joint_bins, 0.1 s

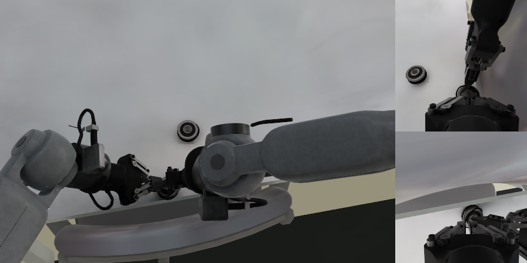R joints 17 59 -89 99 -30 -2 -43, 436 -1 31, 24 25 -94, 6 96 27, 8. L joints 27 -56 25 -77 -3 12 59, 435 18 26, -4 -68 -74, -100 7 -2, 0. Camera 118 17 1083, 37 -7 -93, -18 -98 0

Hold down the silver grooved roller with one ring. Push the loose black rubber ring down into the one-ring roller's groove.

128 127 129 130 127 128 131 20 128 128 128 128 128 128 128 0
